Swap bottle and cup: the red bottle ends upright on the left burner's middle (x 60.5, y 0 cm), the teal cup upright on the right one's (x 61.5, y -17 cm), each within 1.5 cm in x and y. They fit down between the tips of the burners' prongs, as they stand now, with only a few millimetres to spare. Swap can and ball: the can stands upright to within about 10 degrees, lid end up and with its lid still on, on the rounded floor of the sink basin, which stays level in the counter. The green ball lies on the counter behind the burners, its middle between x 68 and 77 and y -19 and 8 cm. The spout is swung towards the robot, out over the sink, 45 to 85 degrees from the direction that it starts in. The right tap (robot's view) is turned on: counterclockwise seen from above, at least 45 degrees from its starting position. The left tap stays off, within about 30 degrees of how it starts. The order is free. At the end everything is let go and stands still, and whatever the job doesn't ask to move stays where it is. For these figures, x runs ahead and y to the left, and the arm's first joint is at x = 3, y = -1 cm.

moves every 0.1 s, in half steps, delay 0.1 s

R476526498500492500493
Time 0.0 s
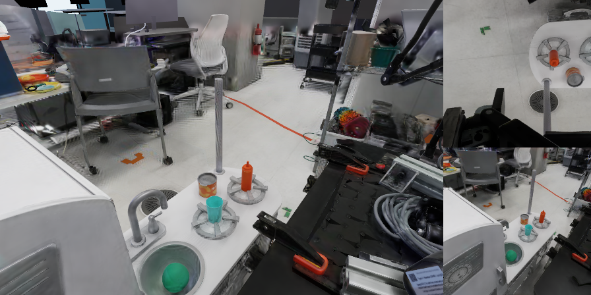C531 R559506392499598519433513427088e615400284

R452550496498486500493
R422586481496476499495
R404614468496468499500
R394630456494462501500
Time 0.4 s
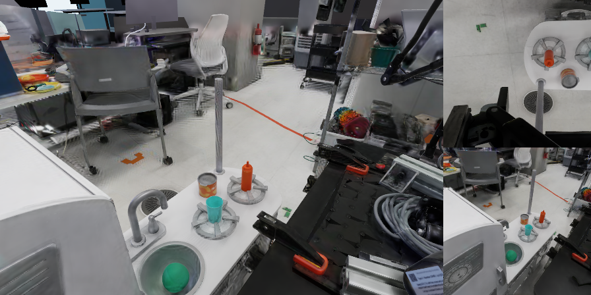C531 R553512391499598518438514423081e612399287

R393634447494462501500
R398634446494462501500
R400630446494462501500
R400630446494460501500
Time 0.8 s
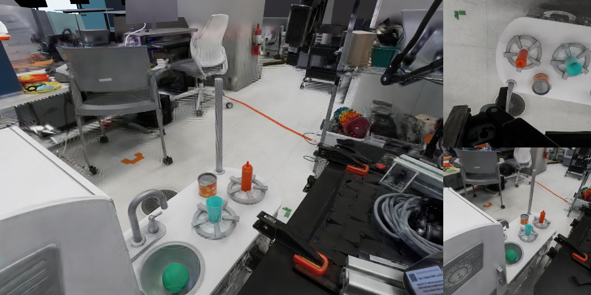C531 R538532382496599515453511413081e601400298

R399630448496460501500
R397630450496462501500
R394630454496462499500
R392632455496462499500
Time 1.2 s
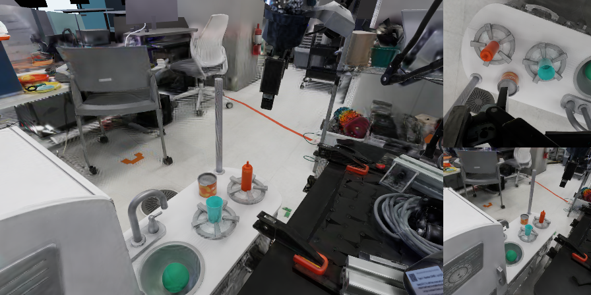C531 R524550372494599511471509405081e586405307

R392634457496462501500
R390636457494462501500
R392636457494462501500
R390636457496462501500
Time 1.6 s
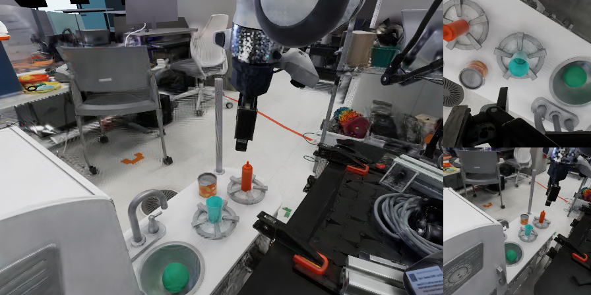C531 R510569363493599507489507401081e570415316

R388636457496462501500
R388638455496462501500
R388638455496460501500
R388640457498460502500
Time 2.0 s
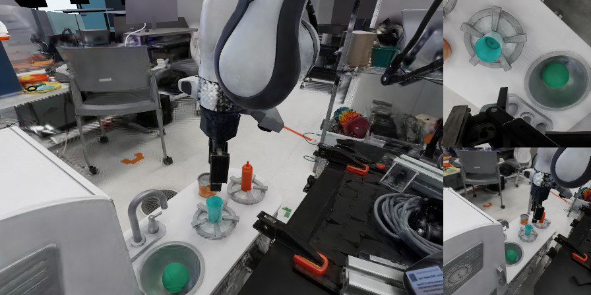C531 R495587354493600502507503400081e555430322

R388640457498460502500
R390640455498458502500
R392642453498458502500
R416624457498464502500
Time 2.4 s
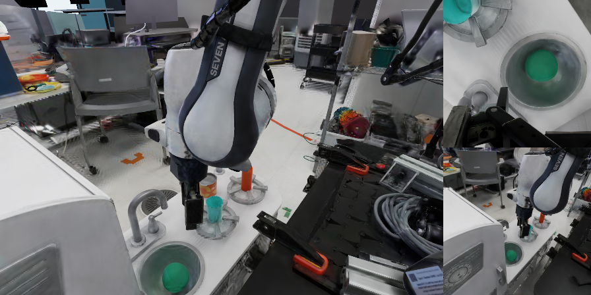C531 R481606346492600499525501403081e544447325

R439606463498470500500
R463570481500480500500
R476538496500486500500
R485514506500490500500
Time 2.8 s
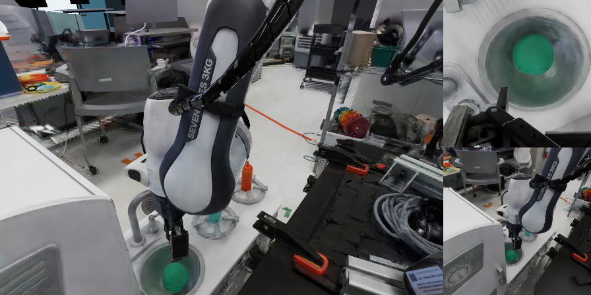C531 R473621339492600496537499407081e538462325

R490502509500492500500
R495498505500494498500
hold
hold
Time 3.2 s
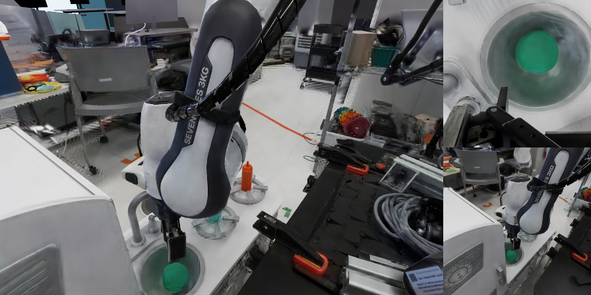C531 R471622340492600497539500408081e537464325

hold
hold
hold
hold
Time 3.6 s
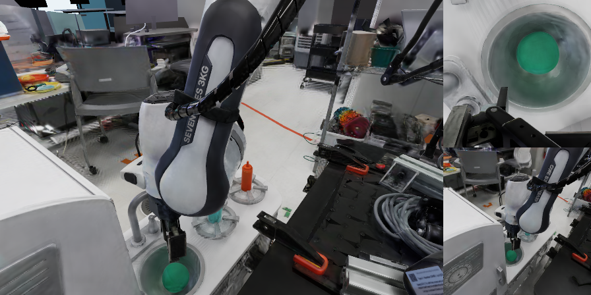C531 R471622340493600497540500408081e537464325

hold
R489530502
R479560507
R481594505
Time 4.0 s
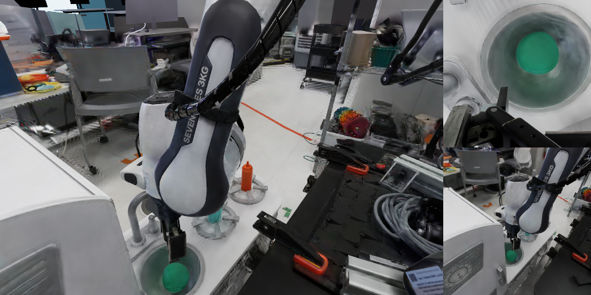C531 R471623340493600496540499408081e537466325

R485618504
R494616501
R496606499
R491584503
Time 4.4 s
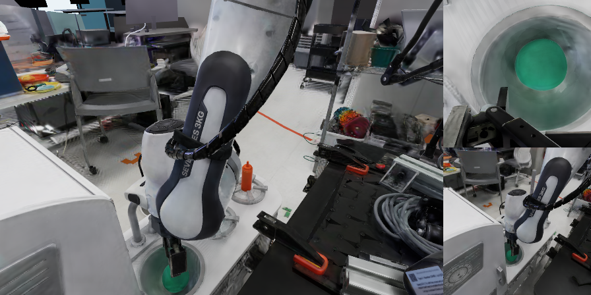C531 R471637340494600495540498408081e536478326

R487568506503500505500
R485558508505500505500
R485554506503500505500
R491554503503498505500
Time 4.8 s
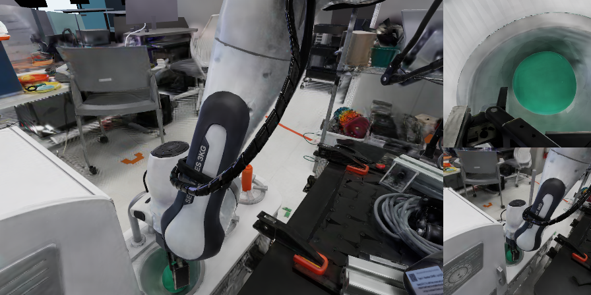C531 R472647340494600495539497408081e536489325

R496556499
R496542499
R494526499
R489512502
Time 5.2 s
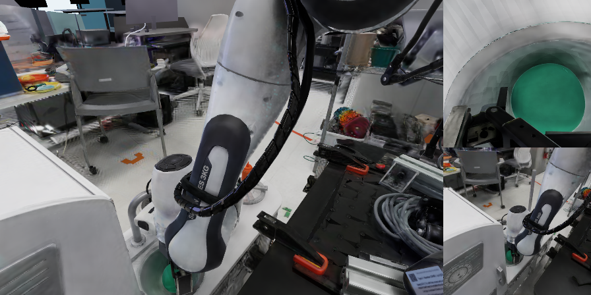C531 R473654339494600495540497408081e537495325

R488504502
R489500502
R492500501
R494502499
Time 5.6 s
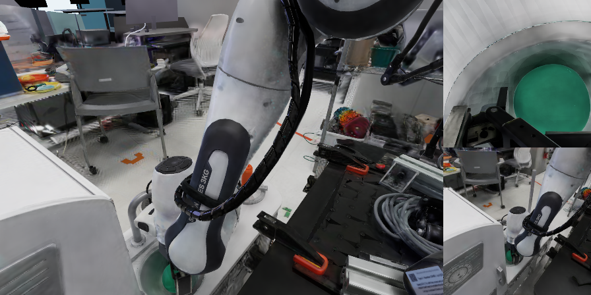C531 R472655340493600495540498408081e537497325

R496502497
hold
hold
hold
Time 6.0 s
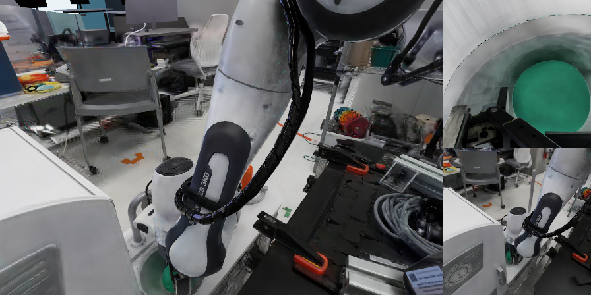C531 R471655339492600495540499409081e537497324

R501500504
R503500505
R501500504
hold
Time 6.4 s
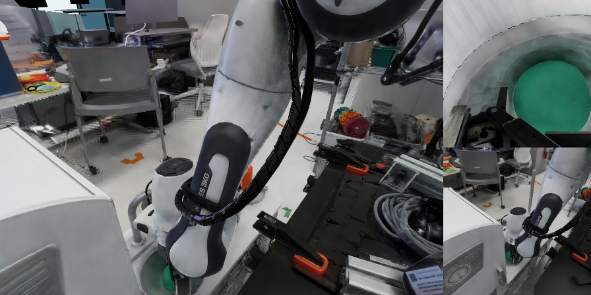C531 R471655339492600496541499409081e537497324

hold
hold
hold
R500500498500502500460
R502500498500502500460
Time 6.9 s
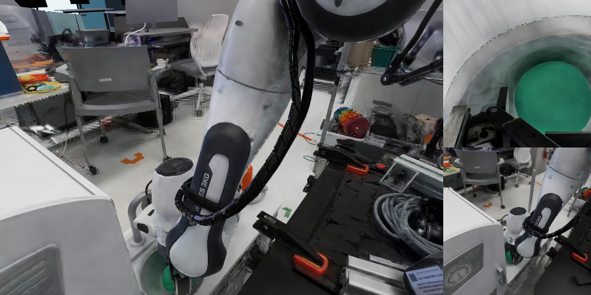C531 R471655340492600496541500409078e537497324

R502500500500502500460
R508502499500502498460
R508502499500502498460
R506502499500502500460
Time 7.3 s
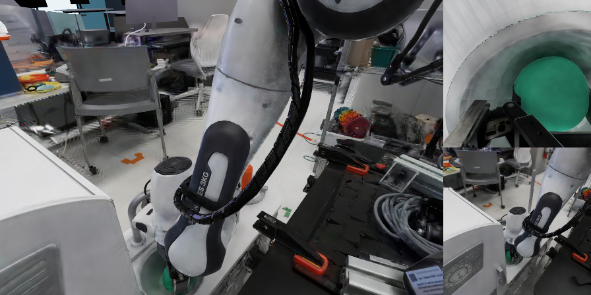C531 R471654340492600496541500409058e537497324

R506502499500502500460
R506500499
R507500497
R507500497
R507500497
R517470493
R528438489
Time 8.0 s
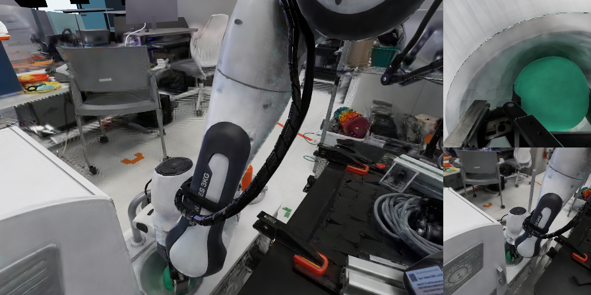C531 R471654340491600497541501409058e537495324

R528400489
R524368490
R517346493
R517338493
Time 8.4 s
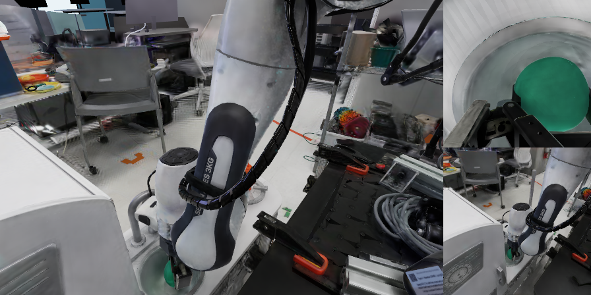C531 R472646339490599497540501408058e536487325

R520336491
R524340490497500493490
R526344490497500493490
R526346490497498493490
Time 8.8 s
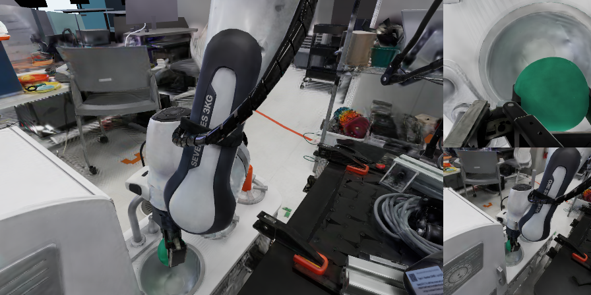C531 R471623340489599498539503408058e537466325

R524352512495498493490
R525360535495496491490
R529390582497496491490
R533418619498492489490
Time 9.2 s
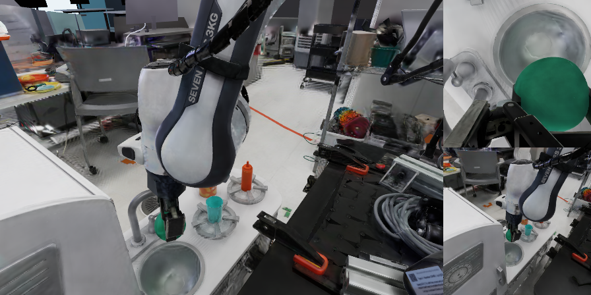C531 R472607344491600498538502408058e542452325

R526446644500488490490
R514466657500486490490
R481478659499486492490
R451486656499486492490
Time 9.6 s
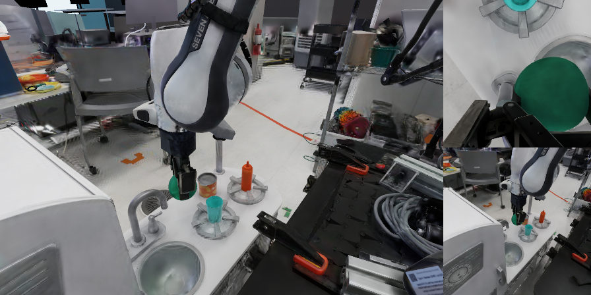C531 R477598368497600500539502408057e548450332

R431522644499486494490
R420556635499486494490
R433604596496488497490
R447638564496490499490
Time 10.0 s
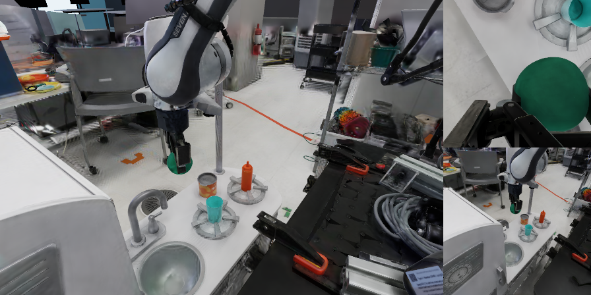C531 R470600388500600501542501409057e548462337

R466656535496492499490
R478658521498494502490
R486640512498494502490
R488620508500494502490
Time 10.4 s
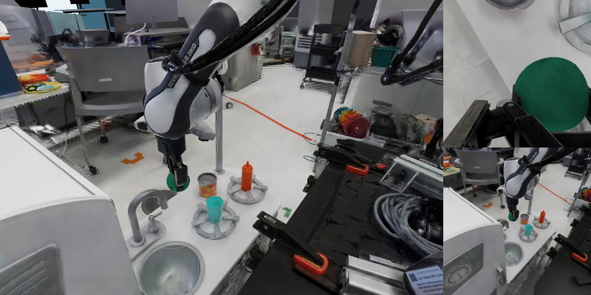C531 R468620390501600500543499410057e546481339

R488586510500494502490
R490560512500494502490
R492540513500494502490
R494532509
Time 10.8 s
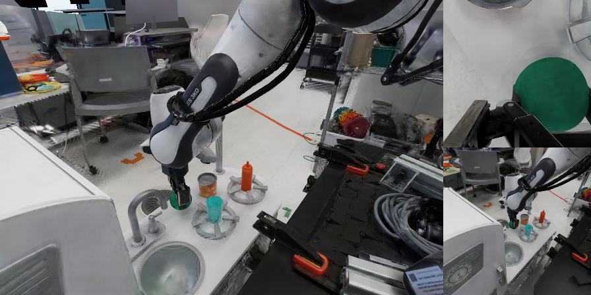C531 R469635389501600500543500410057e546497337

R496518510
R495510507
R495502507
R495496507
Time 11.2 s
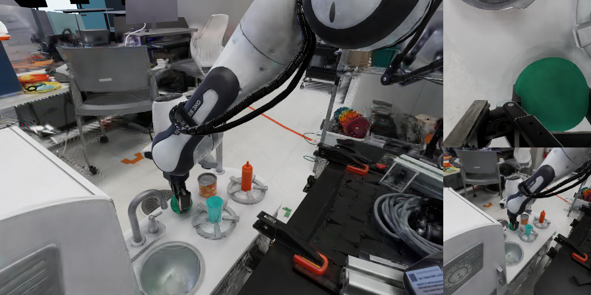C531 R469639389500600500543500410057e547501336

R497496506498494500490
R497496506498494498490
R499496504
hold
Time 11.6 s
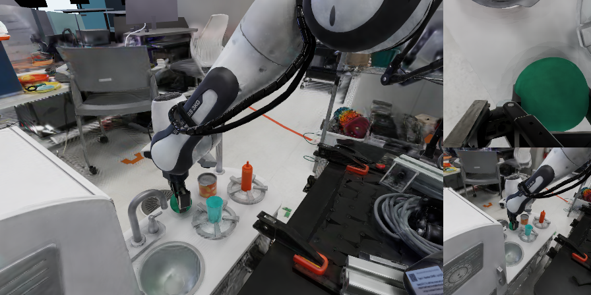C531 R468638390501600500545500411057e547502336

hold
hold
hold
hold
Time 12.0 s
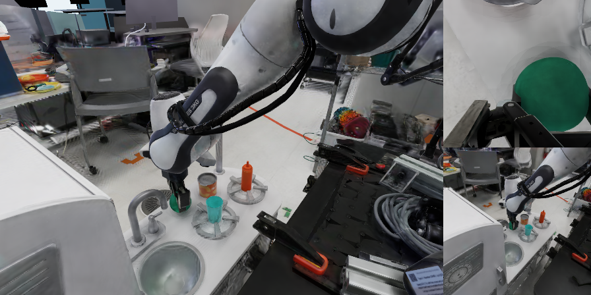C531 R468638390501600500546500411057e547503336

hold
hold
hold
hold
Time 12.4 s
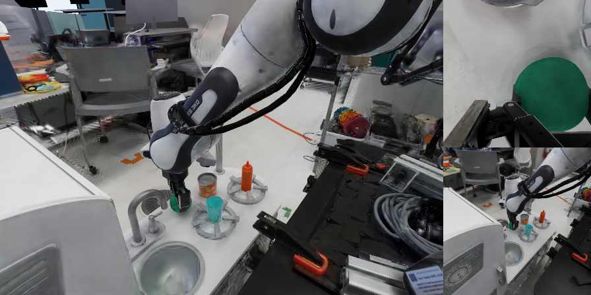C531 R468638390501600500546500411057e547503336

hold
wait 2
R500500500500500500525
R500500500500500500525
R500500500500500500525
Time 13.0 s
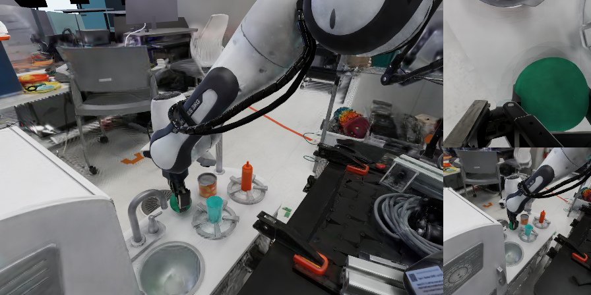C531 R468638390501600500545500411061e547503336

R500500500500500500518
R500500500500500500508
hold
hold
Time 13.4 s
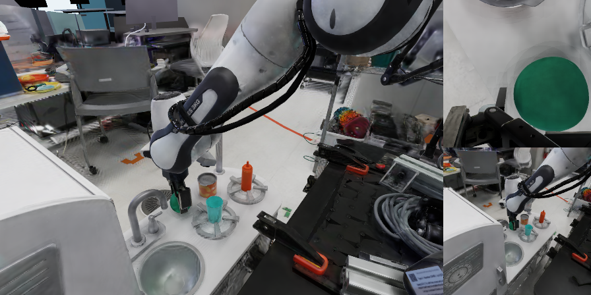C531 R468638390501600500545500411083e547502336

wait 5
R525474494500504502505
R551450488499508504505
R577410487497514504500
R600376486497520504500
R611350488496524501500
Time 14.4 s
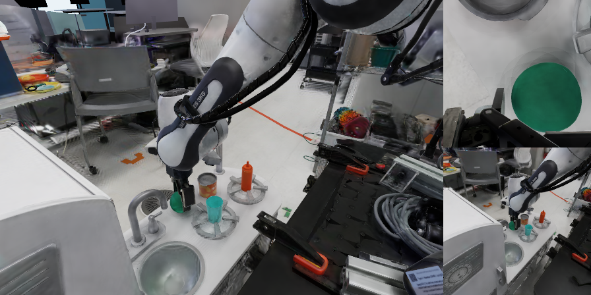C531 R471634391496600501543502410088e548494340

R626346477492526499500
R629376495490526498500
R613400527490530500500
R580442568493530505500
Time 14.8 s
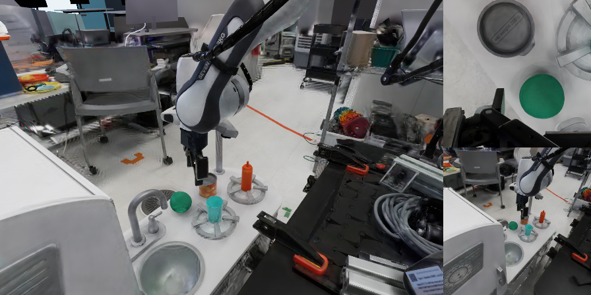C531 R484613397495600500533501406088e554470347

R549478595495530507500
R526520575495522505500
R505550554495514505500
R494570521495508503500
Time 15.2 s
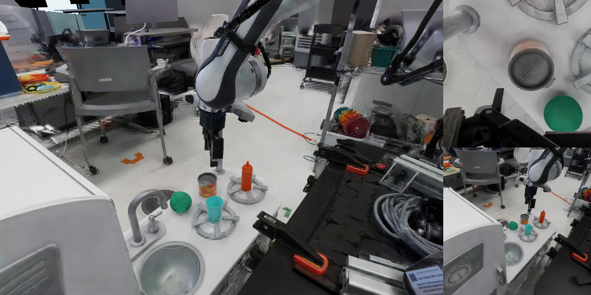C531 R492610410494600500523501403088e560467351

R492578501495504503500
R490560496495504503500
R490536500
R488514508
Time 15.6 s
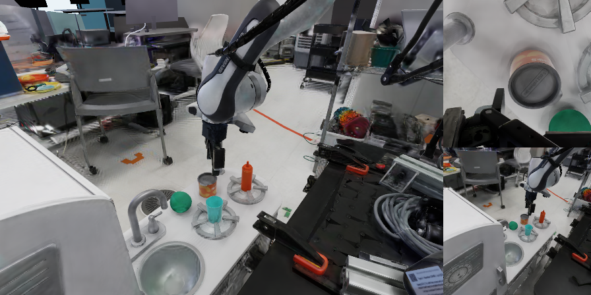C531 R493619410494600498522499403088e561475352

R488502510
R488498508
R491500505
R494502501
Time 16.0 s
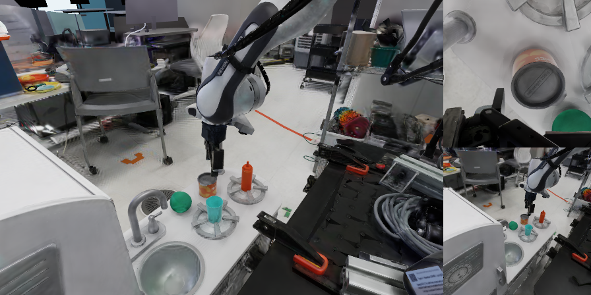C531 R492620410493600498522500402088e560476352

R498504500
R498504500
hold
hold
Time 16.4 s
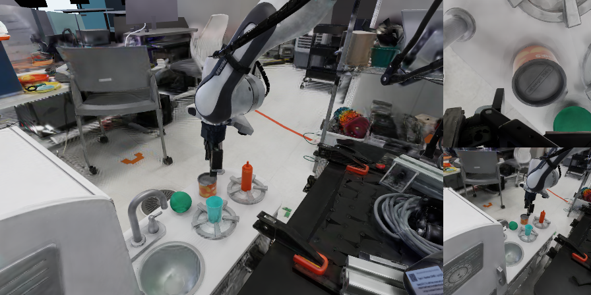C531 R491620410491600497521499402088e560477352

hold
R504500503
R506500501
R504500501
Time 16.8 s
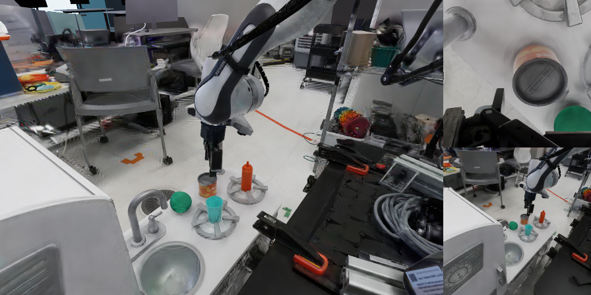C531 R491620411492600498521499402088e560478352

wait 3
R495514503
R491528507
R490542509
R490554509
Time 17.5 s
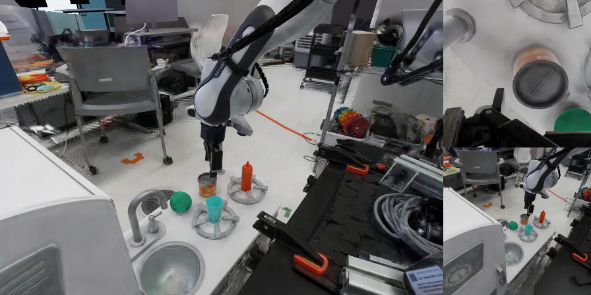C531 R491622411492600497521499402088e560480352

R491558507
R490558509
R490556509
R490554510
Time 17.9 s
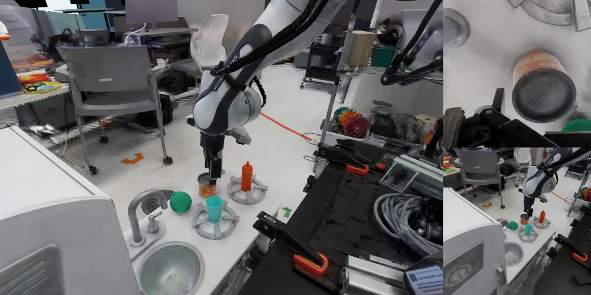C531 R491630411493600497521499402088e559488351

R493552507
R495552503
R497538504
R497524506
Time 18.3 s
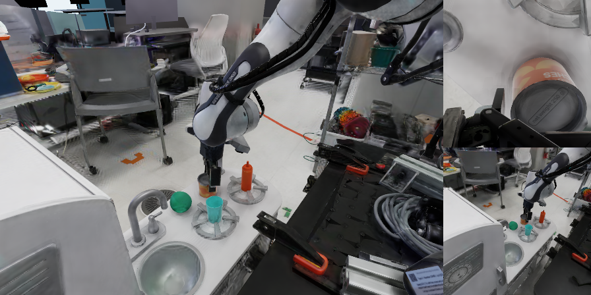C531 R490637410493600497521498402088e559494350

R497510508
R496502510
R497500508
R499502506
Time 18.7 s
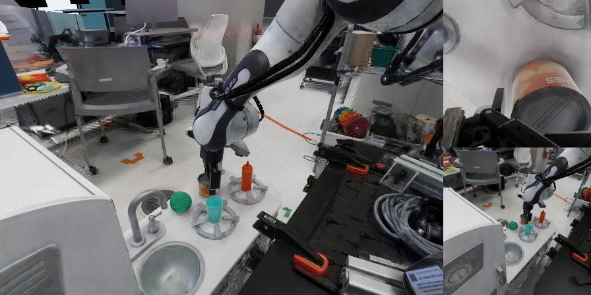C531 R490638410492600497521499402088e559497349

R500504502
R500504500
hold
hold
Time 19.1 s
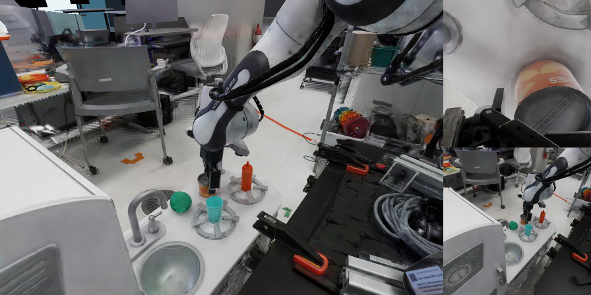C531 R490638411492600498521499402088e559497349

hold
hold
hold
R500498500500500500460
R500498500500500500460
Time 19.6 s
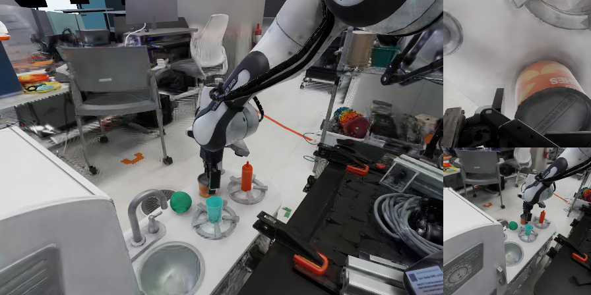C531 R490638411492600498521499402086e559498349

R500498500500500500460
R500500500500500500460
R500500500500500500460
R500500498500500500460
